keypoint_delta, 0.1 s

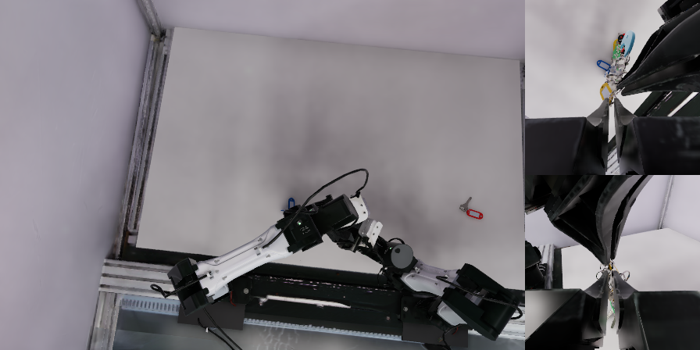R 145 1170 165, -86 -25 45, 46 1 89, 1. L 119 1151 173, 29 89 34, 37 23 -90, 3. Camera 1369, 0 97 23, 100 0 0

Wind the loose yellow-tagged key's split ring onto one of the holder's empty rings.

R500501499500504505496504497 L500501500495499504498501496
